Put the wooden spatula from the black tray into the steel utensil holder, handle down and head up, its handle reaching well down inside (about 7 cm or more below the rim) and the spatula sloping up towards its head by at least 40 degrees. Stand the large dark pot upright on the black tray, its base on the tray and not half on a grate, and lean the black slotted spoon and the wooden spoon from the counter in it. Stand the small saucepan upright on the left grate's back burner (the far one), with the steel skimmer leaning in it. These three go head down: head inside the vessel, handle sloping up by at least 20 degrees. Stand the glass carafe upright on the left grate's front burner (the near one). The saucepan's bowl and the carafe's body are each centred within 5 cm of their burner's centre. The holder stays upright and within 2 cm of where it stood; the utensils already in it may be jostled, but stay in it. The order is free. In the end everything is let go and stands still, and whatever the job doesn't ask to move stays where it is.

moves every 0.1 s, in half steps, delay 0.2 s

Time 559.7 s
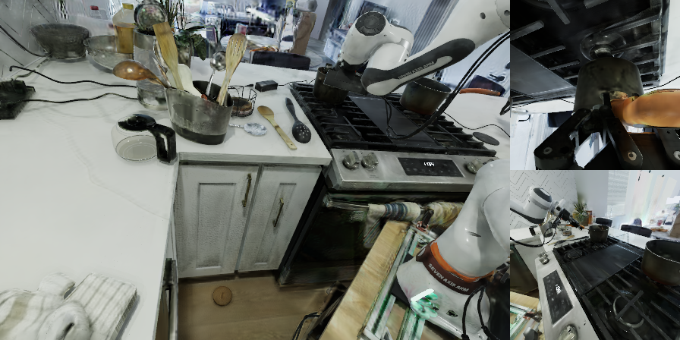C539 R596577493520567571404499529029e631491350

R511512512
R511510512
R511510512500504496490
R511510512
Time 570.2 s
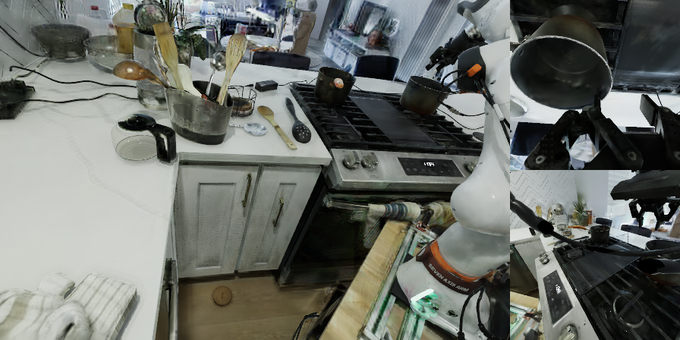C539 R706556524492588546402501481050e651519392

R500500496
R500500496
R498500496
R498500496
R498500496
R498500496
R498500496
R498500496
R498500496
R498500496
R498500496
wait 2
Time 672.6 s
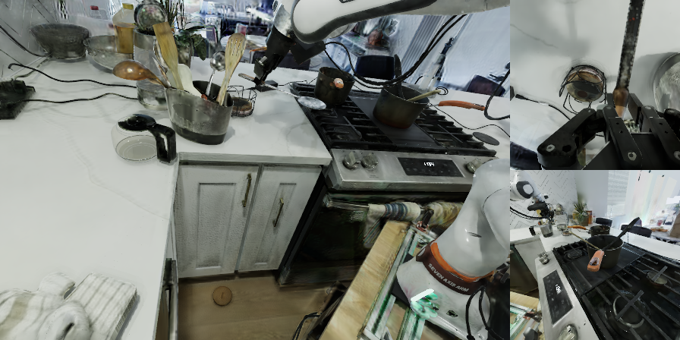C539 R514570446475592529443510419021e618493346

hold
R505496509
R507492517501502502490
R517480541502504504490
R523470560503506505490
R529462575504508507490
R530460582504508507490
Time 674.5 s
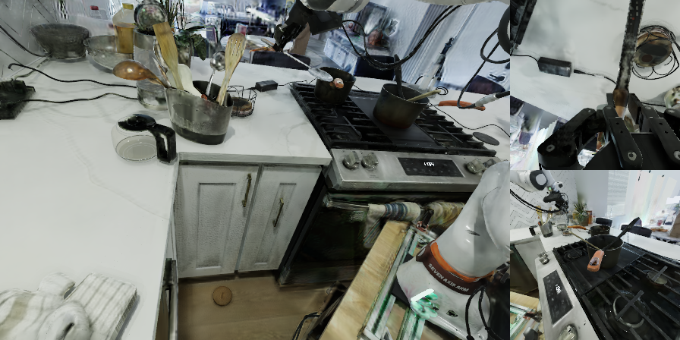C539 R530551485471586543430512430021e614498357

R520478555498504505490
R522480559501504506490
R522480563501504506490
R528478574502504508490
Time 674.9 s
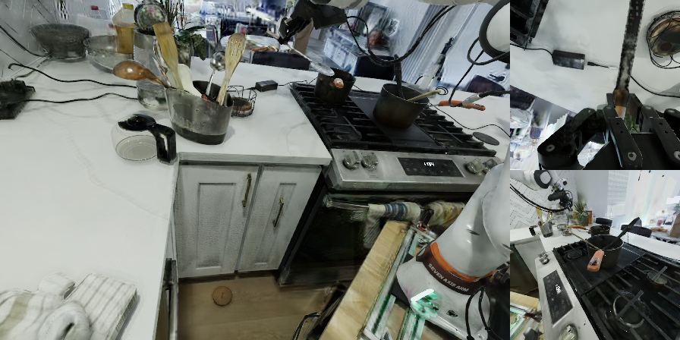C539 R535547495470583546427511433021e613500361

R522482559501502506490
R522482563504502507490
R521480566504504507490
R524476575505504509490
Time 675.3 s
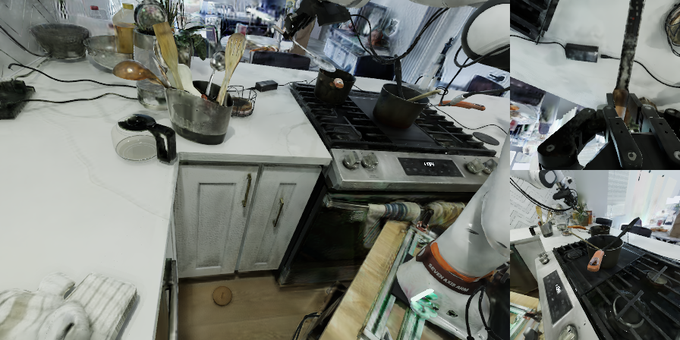C539 R540545504470582549425511435021e612502365

R517480561504504507490
R521480566505504509490
R522480567506504511490
R528476578508504511490
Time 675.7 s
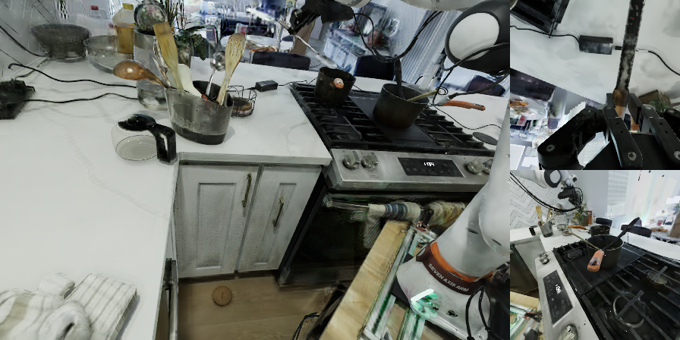C539 R545542514469579553422511439021e611506370

R518480560506502508490
R524480562509502509490
R528478565511504512490
R534476568512504514490
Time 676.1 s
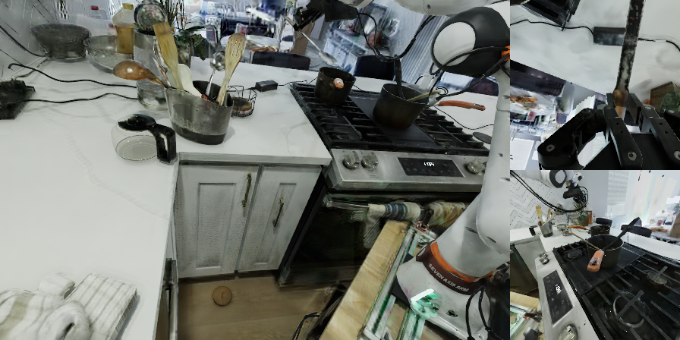C539 R551540523469576557419511442021e611509375

R548476570515506515490
R557478569516508514490
R557478565516508514490
R559480559517506516490
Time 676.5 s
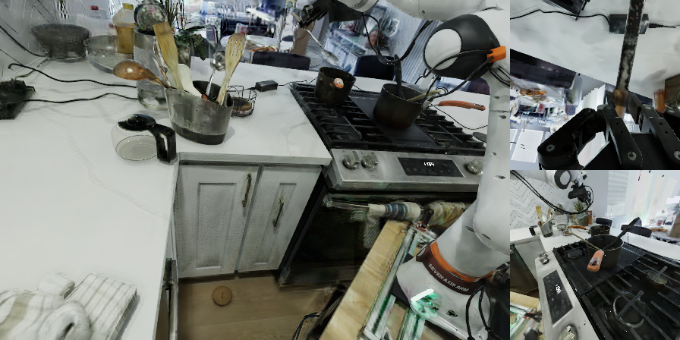C539 R560537535468570564416510447021e613512380

R560478557517506516490
R560480554519506515490
R565480554519508515490
R565480554519508515490
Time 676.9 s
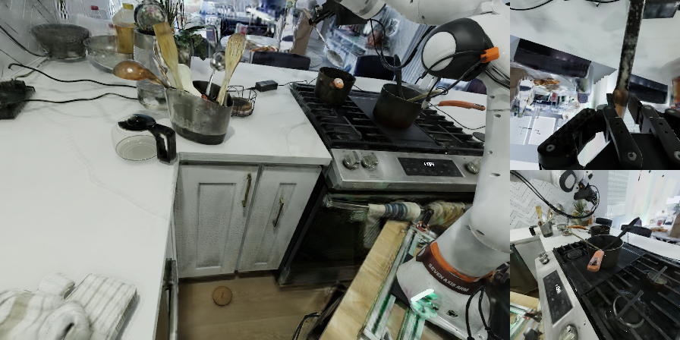C539 R572534544468561572413510452021e616514383

R563482550516508514490
R564490552519508515490
R563494555522508516490
R546498544518504513490
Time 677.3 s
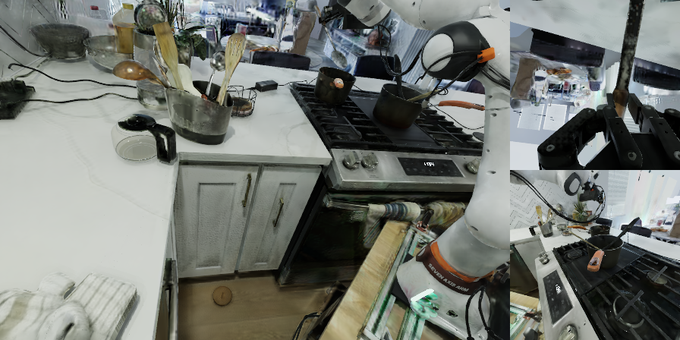C539 R583533551469553579409508459021e619516386

R536520538516504512490
R529536532516502512490
R517558520515502510490
R510578510511500508490
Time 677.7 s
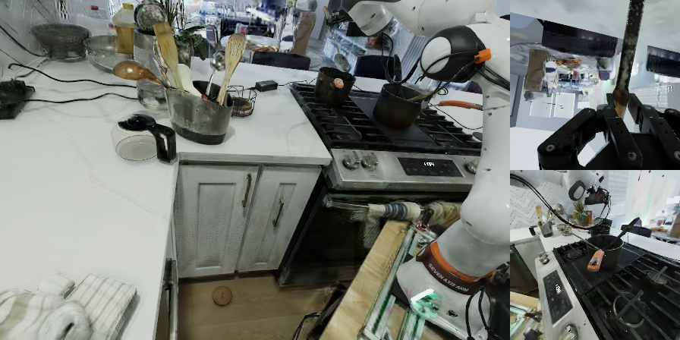C539 R591536557469545584408506462021e622519390

R504570498506500503490
R500574487
R498570479
R496560475498498501490
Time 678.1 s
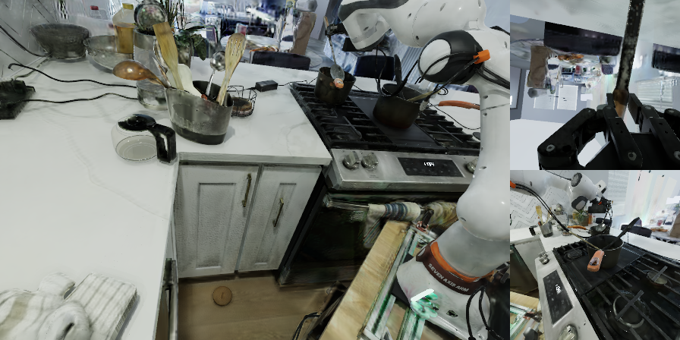C539 R593548559469541586407506463021e624521393

R498558474
R496552475496498497490
R497546477
R495540478
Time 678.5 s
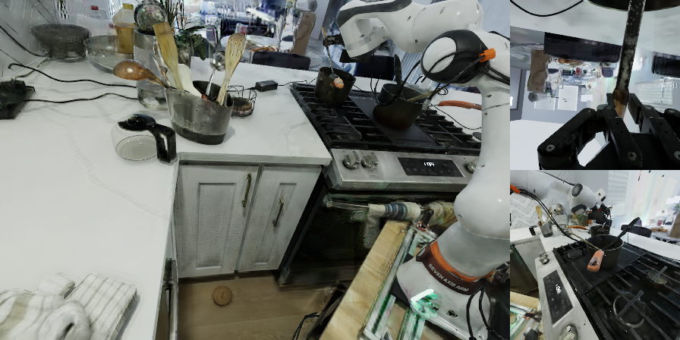C539 R594557558469542585407506463021e626522393

R494526480
R492522481
R493518483497498499490
R492520481
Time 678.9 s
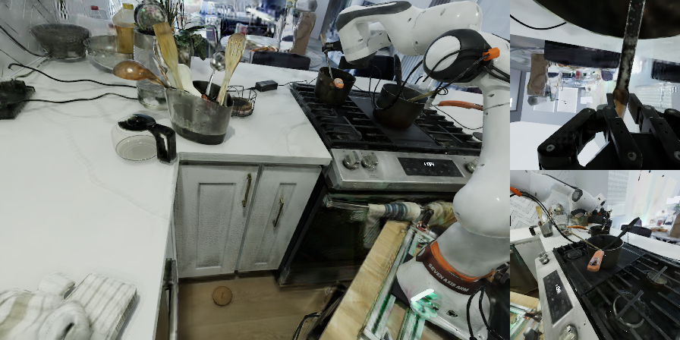C539 R594562557469542585407506463021e627522394

R493520483
R492520484
R492518484
R492516484497498499490
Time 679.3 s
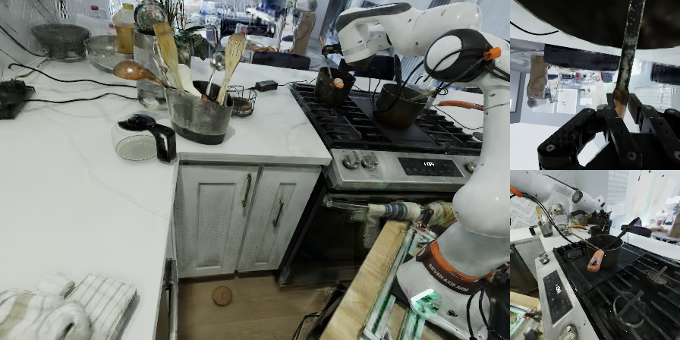C539 R594564556469543585407506463021e627522394

R492512484
R492506484
R491504487
R491502487
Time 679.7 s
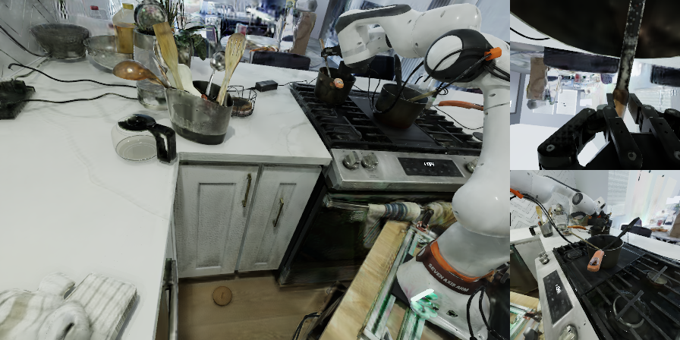C539 R595566556469543584407506463021e627522394

R491502487
R491502487
R491502487
R492502486
R495500487
R499500489
R501498493
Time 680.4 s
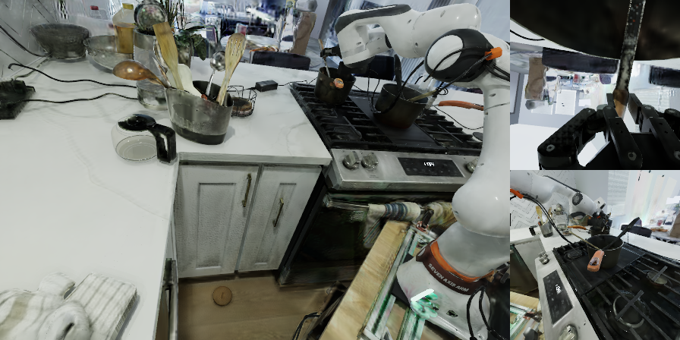C539 R593567555468544584408506462021e627522394

R503496496
R502496499
R503496501
R503496501
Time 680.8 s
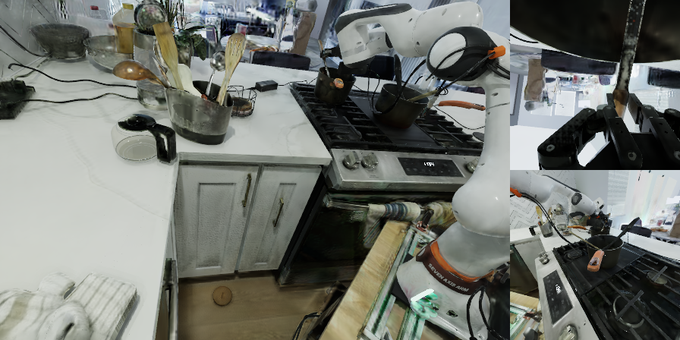C539 R593567554468544584408506462021e627521393

R502498504
R501498502
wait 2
R501498502500502500523
R501500502500500500523
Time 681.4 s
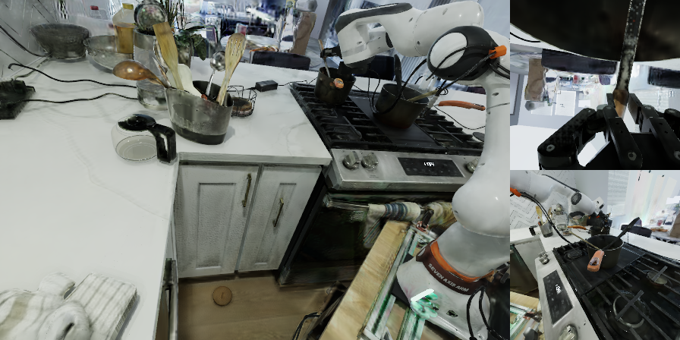C539 R593566554468544584408506462021e627521393

R501500502500500500523
R499500503500500500514
hold
hold
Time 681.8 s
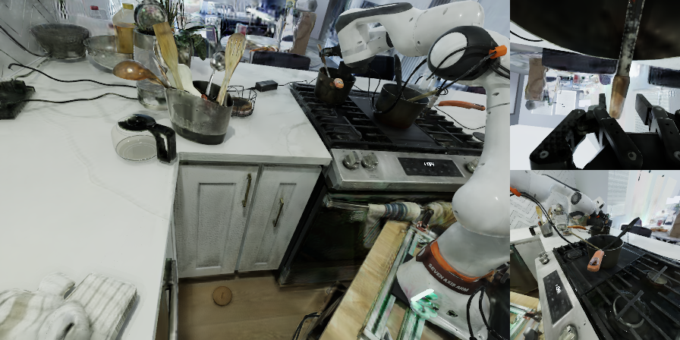C539 R593566554468544584408506462044e627521393

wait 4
R498502501
R498502501
R499498498
R501494493
R506482481
R510470468
R518448448
R525434428496500500500
R530418412491498500500
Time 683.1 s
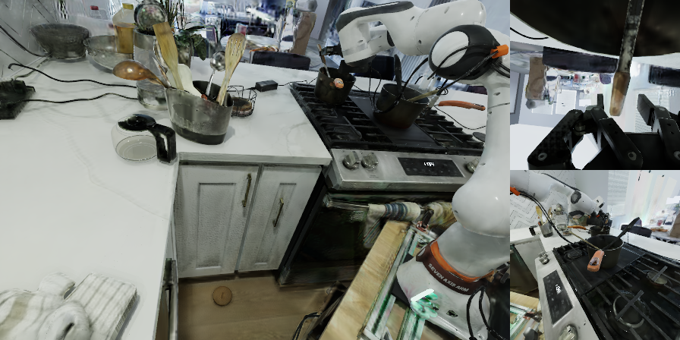C539 R595562552469543584408507462044e628517390

R531410397484496499500
R533402387477492499500
R536400379471490497500
R530404373470490498500
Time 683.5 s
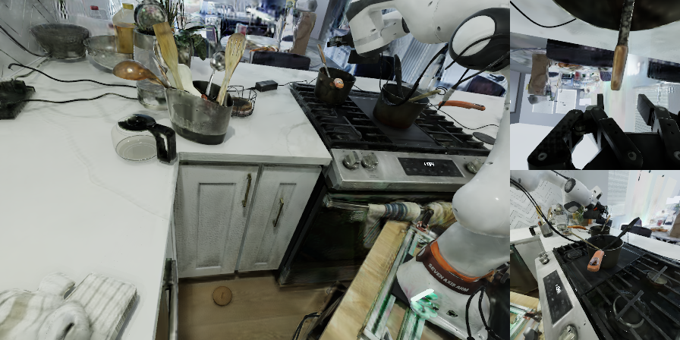C539 R598549545468546583408506461044e630508381

R525410369469490496500
R506434370471490497527
R490454374475488495527
R480476395479490495524
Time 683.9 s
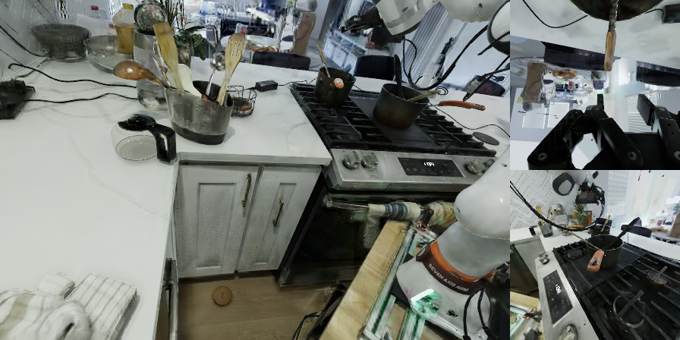C539 R603531528464557574411502455051e633497365

R467494400483490493514
R457506403486488494505
R452512401486488494500
R447514397487486493500
